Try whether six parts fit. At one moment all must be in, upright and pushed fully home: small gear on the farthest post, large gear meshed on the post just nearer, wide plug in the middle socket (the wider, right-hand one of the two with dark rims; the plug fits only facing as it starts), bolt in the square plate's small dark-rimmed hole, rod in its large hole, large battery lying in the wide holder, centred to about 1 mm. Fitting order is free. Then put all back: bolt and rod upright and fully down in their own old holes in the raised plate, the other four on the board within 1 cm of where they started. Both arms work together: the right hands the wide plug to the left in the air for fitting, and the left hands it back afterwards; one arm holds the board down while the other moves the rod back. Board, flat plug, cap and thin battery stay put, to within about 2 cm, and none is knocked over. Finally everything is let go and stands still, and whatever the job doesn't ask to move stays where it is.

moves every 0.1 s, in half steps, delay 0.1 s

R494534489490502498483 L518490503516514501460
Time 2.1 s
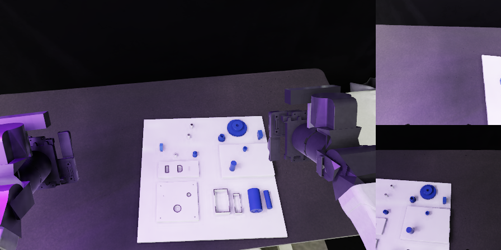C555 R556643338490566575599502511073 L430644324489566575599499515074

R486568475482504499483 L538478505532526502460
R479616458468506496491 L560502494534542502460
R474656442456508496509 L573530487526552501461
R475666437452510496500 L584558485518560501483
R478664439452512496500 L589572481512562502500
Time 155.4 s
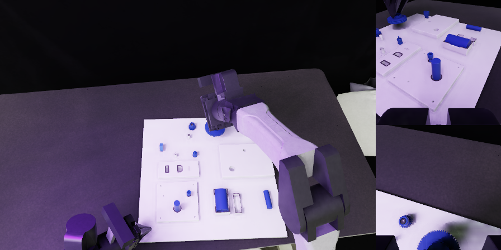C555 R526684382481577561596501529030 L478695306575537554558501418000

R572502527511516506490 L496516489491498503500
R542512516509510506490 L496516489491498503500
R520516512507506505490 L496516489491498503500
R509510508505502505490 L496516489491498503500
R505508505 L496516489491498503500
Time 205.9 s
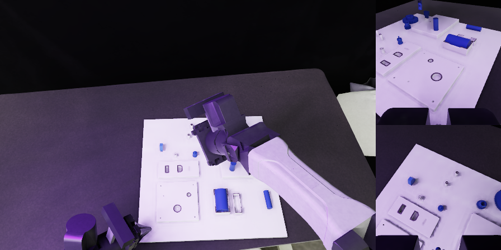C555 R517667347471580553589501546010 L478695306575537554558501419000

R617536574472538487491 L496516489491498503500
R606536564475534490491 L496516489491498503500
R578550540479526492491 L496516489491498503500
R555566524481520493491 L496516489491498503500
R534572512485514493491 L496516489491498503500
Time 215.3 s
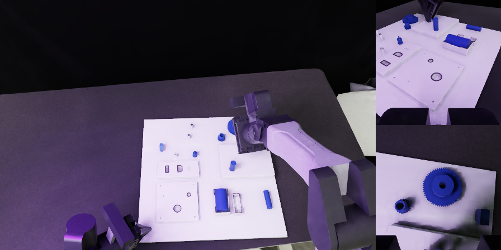C555 R544691363490586551598500519030 L478695306575537554558501419000

R499444508508500501500 L496516489491498503500
R496400511514500502500 L496516489491498503500
R494392501512500502500 L496516489491498503500
R492394499512502502500 L496516489491498503500
R480412466506506503528 L496516489491498503500
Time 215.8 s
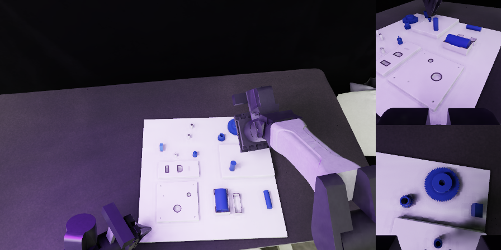C555 R544684361490585551598500519028 L478695306575537554558501419000

R466432429498508502528 L496516489491498503500
R449458387490512500518 L496516489491498503500
R442478358484516501500 L496516489491498503500
R444502348478522498500 L496516489491498503500
R447516350474526497500 L496516489491498503500
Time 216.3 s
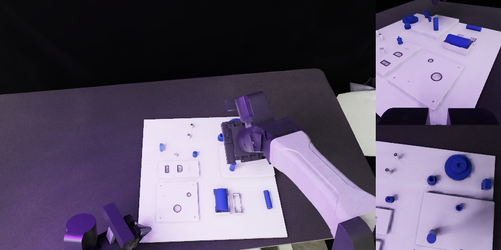C555 R535674343490587549599502516057 L478695306575537554558501419000

R460532381478526496500 L496516489491498503500
R472544408483524495500 L496516489491498503500
R486542443491520496500 L496516489491498503500
R490534468496516497500 L496516489491498503500
R491514492504512501500 L496516489491498503500
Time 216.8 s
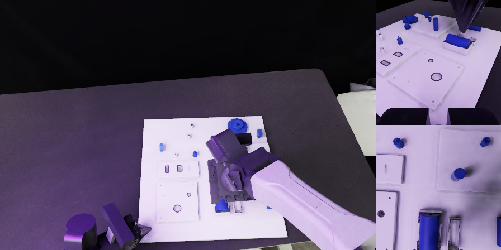C555 R528683320498594535600500506057 L478695306575537554558501419000

R490498508508508503500 L496516489491498503500
R489488518509506504500 L496516489491498503500
R488484520511504504500 L496516489491498503500
R488486520509502504500 L496516489491498503500
R488486520509500504500 L496516489491498503500
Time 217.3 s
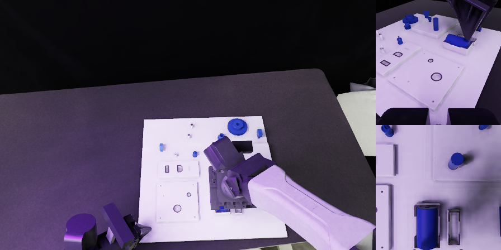C555 R529686318501594533600499502057 L478695306575537554558501419000

R489486518509500504500 L496516489491498503500
R489486514508500503500 L496516489491498503500
R492488513506500503500 L496516489491498503500
R494488509 L496516489491498503500
R497492508 L496516489491498503500
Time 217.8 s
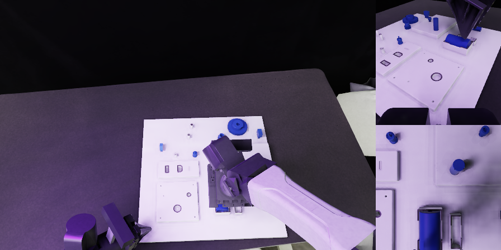C555 R527685319500593536600500502057 L478695306575537554558501419000

R500496502 L496516489491498503500
L496516489491498503500
L496516489491498503500
L496516489491498503500
R494508509 L496516489491498503500
R486516522502500500500 L496516489491498503500
R484524523 L496516489491498503500
R484532522 L496516489491498503500
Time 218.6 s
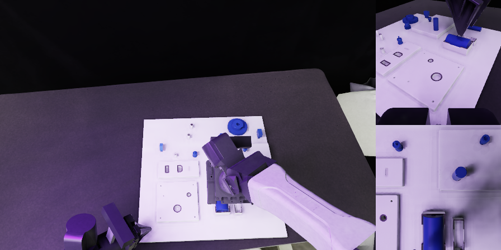C555 R526684322498592539600501502057 L478695306575537554558501419000

R490534512 L496516489491498503500
R493530507494500497500 L496516489491498503500
R495528505 L496516489491498503500
R495528503 L496516489491498503500
R495526503 L496516489491498503500
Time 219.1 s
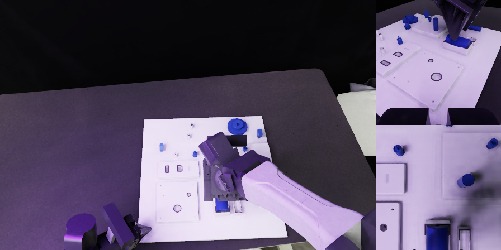C555 R525687324498592539600501502057 L478695306575537554558501419000

R495526503 L496516489491498503500
R498524502 L496516489491498503500
R498522500 L496516489491498503500
R500520498 L496516489491498503500
R501520496 L496516489491498503500
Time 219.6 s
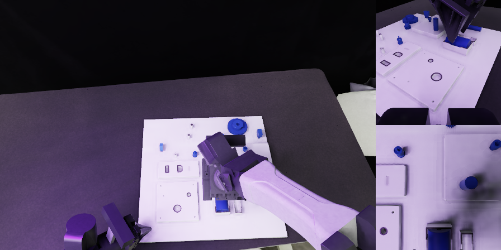C555 R524688325498592539600501502057 L478695306575537554558501419000

R501520496 L496516489491498503500
R501518494 L496516489491498503500
R501512496 L496516489491498503500
R501506496 L496516489491498503500
R501504496 L496516489491498503500
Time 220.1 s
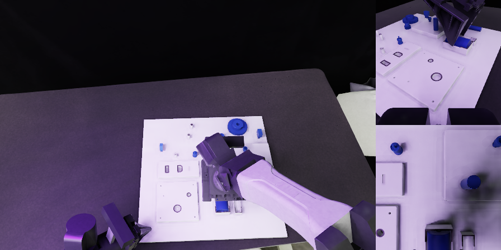C555 R524690325499593538600500502057 L478695306575537554558501419000

R501504496 L496516489491498503500
R501504496 L496516489491498503500
R501504496 L496516489491498503500
R501504496 L496516489491498503500
R501504496 L496516489491498503500
R501504496 L496516489491498503500
R501502496 L496516489491498503500
L496516489491498503500
L496516489491498503500
L496516489491498503500
R502500498500500500460 L496516489491498503500
R502500498500500500460 L496516489491498503500
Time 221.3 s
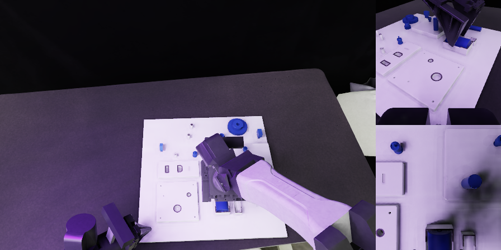C555 R524690325499593538600500502050 L478695306575537554558501419000

R502500498500500500460 L496516489491498503500
R498498500500500500473 L496516489491498503500
R498498500500500500474 L496516489491498503500
R498498500500500500474 L496516489491498503500
L496516489491498503500
L496516489491498503500
L496516489491498503500
L496516489491498503500
R500496500 L496516489491498503500
R502492502 L496516489491498503500
R502486502 L496516489491498503500
R501482504 L496516489491498503500
R501474506502500502490 L496516489491498503500
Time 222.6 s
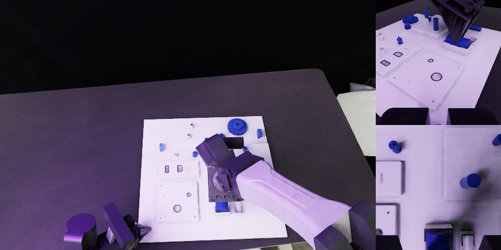C555 R524690325500593537600500501027 L478695306575537554558501419000

R499466508 L496516489491498503500
R501462506 L496516489491498503500
R501458506 L496516489491498503500
R501456504 L496516489491498503500
R504454503 L496516489491498503500
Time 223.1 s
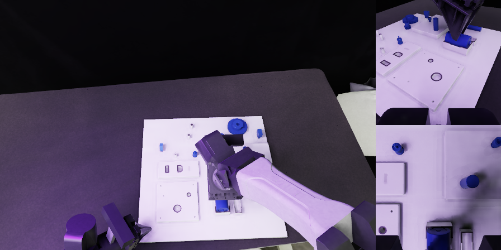C555 R524688325500593536600499502027 L478695306575537554558501419000

R504454503 L496516489491498503500
R504454503 L496516489491498503500
R501462504 L496516489491498503500
R501468506 L496516489491498503500
R501472506 L496516489491498503500
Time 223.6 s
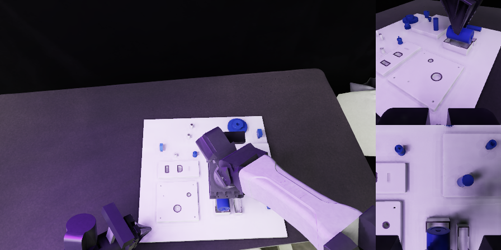C555 R524684324500593536600499502027 L478695306575537554558501419000

R501474508 L496516489491498503500
R498474510 L496516489491498503500
R498474510 L496516489491498503500
R498476510 L496516489491498503500
R501484506 L496516489491498503500
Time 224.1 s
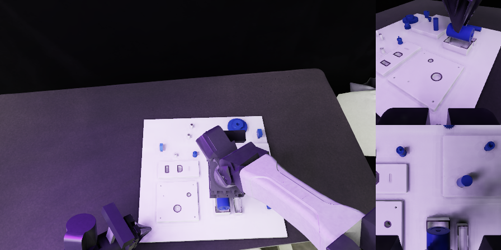C555 R524682324499593537600500502027 L478695306575537554558501419000

R502494502 L496516489491498503500
L496516489491498503500
R502504498 L496516489491498503500
R502504500 L496516489491498503500
L496516489491498503500
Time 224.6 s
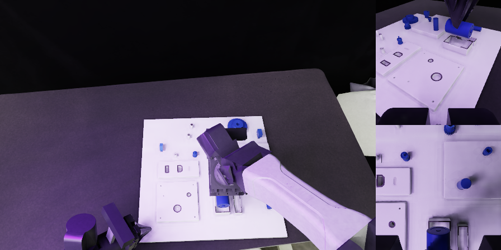C555 R524680325498592538600501502027 L478695306575537554558501419000

L496516489491498503500
L496516489491498503500
L496516489491498503500
L496516489491498503500
L496516489491498503500
L496516489491498503500
R535490500502500500490 L496516489491498503500
R571474500506500503490 L496516489491498503500
R603482504506500501490 L496516489491498503500
R615494502506498501490 L496516489491498503500
R586534499500494498490 L496516489491498503500
R558564496496492497490 L496516489491498503500
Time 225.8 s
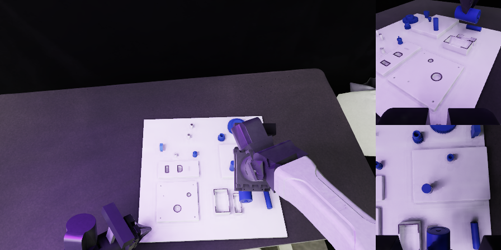C555 R540677326500591541600502497027 L478695306575537554558501419000

R528564493496490497490 L496516489491498503500
R513552496498492500490 L496516489491498503500
R504536501500494500490 L496516489491498503500
R504528503 L496516489491498503500
R502526500 L496516489491498503500
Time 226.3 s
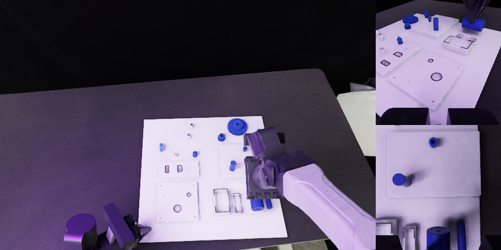C555 R547686324500593537600500501027 L478695306575537554558501419000

R500526500 L496516489491498503500
R500528498 L496516489491498503500
R502528498 L496516489491498503500
R503524496 L496516489491498503500
R502520498 L496516489491498503500
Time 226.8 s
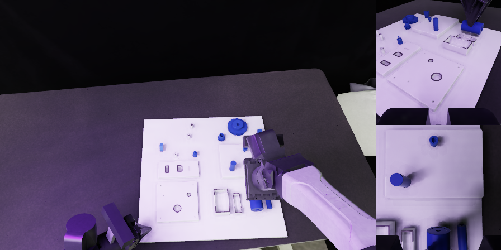C555 R547688325499593538600500501027 L478695306575537554558501419000

R500516498 L496516489491498503500
R500516498 L496516489491498503500
R501516496 L496516489491498503500
R501516496 L496516489491498503500
R501514496 L496516489491498503500
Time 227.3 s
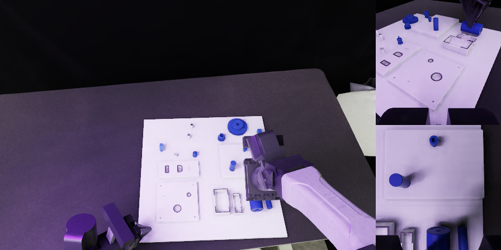C555 R547689325499592538600500501027 L478695306575537554558501419000

R500508498 L496516489491498503500
L496516489491498503500
L496516489491498503500
L496516489491498503500
L496516489491498503500
L496516489491498503500
R500494500500500500530 L496516489491498503500
R500488500500500500530 L496516489491498503500
R500488500500500500529 L496516489491498503500
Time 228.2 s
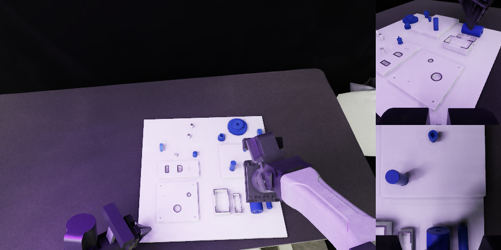C555 R547690324500593537600500501038 L478695306575537554558501419000

R500490500500500500508 L496516489491498503500
R498456498508500501500 L498476502502498500500
R499422496516500503500 L500434514512500500500
R496404511535500506500 L501416516513500498500
R495398528552500507500 L506398523517502497500
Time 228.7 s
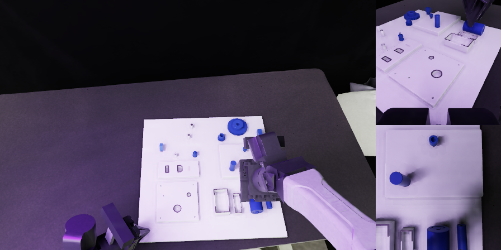C555 R547686324498591541600501501055 L477695304573540555560499420000

R497418526554500506500 L507388532521502496500
R503442517549500501500 L505384531521502496500
R510460502539500497500 L501390527519500495500
R517464495534500494500 L499396526517500495500
R523424516532498493505 L493392527517494495500
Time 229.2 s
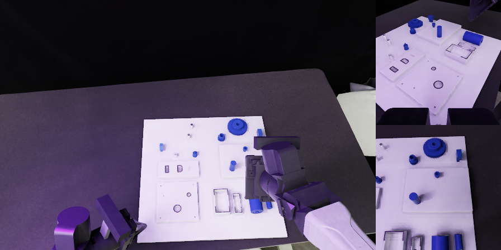C555 R547675326495575566600505503055 L476684305572542555561499421000

R528386539531496495505 L482382531517488495500
R535354557525494496500 L460372544515472497540
R540336558519490497500 L442366551513460498540
R536360539507486495500 L420374559506444499540
R529398519495484495500 L404382562500434502531
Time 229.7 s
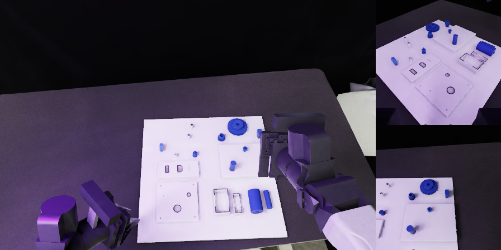C555 R553651337495559580600503503059 L469671308562546564573497432038

R517452495483484495500 L391380564498426502513
R511480484480486496500 L384374567497422504507
R504496476482490497500 L383376564497420504500
R500500476486492498500 L382380560497418504500
R500496480490496498500 L389392551497424504500
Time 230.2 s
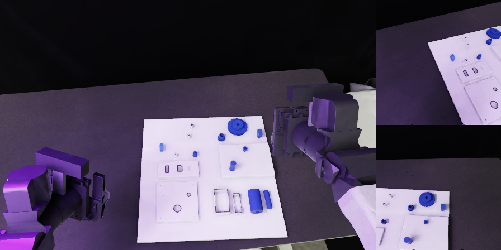C555 R557641341491561579600502509059 L448656318524559577596496473060

R499492484494498499500 L396402546499430504500
R500488486 L420420537503444505500
R500488488 L440432530506458503500
R500488490 L466442522512474500500
R499494492 L479442525520486500500
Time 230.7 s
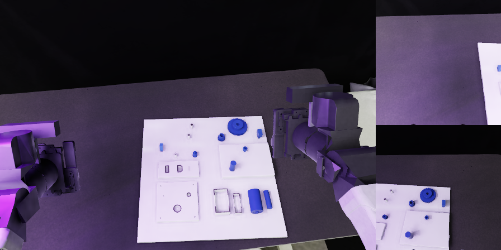C555 R557641339491563577599502510059 L432650321492571570599501511060

R499498494 L491438529527494499500
L494434533529498499500
L496432536531500499500
R500496502 L497432538531500499500
R500494502 L500436536531502499500
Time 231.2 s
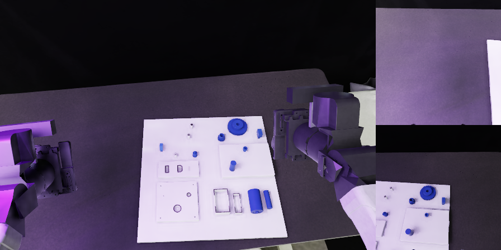C555 R557641338491565576599502510059 L430650320488573568599501516060

R500494502 L502444533527502499500
R502496502 L501458527522502500500
R502496502 L502472521516502499500
L502486513508502499500
L501496506
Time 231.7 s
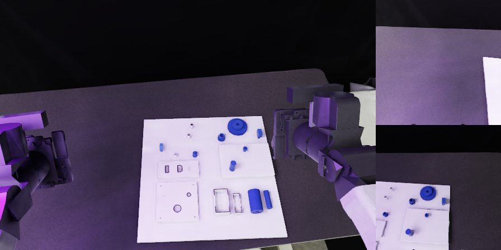C555 R557641338491565576599502510059 L430643324488564576599500516060

hold
L500504498
L500504498
L500504498
L500504498
L500504498
L500504498
L500504498
L500504498
L500504498
L500504498
L500504498
L500504498
L500506498
L500504498
L500504500
L500504500
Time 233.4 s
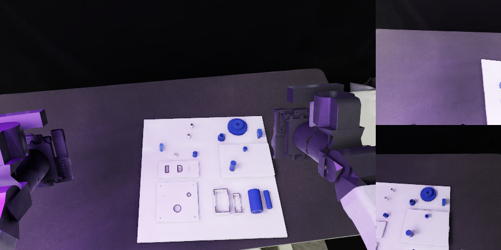C555 R557641339491564576599502510059 L430642325488563576599499516060

hold
hold
hold
hold
hold
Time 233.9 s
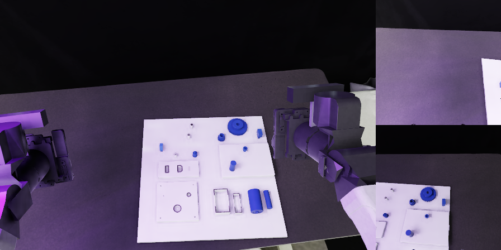C555 R557641339491564576599502510059 L430643325488564576599499516060

done
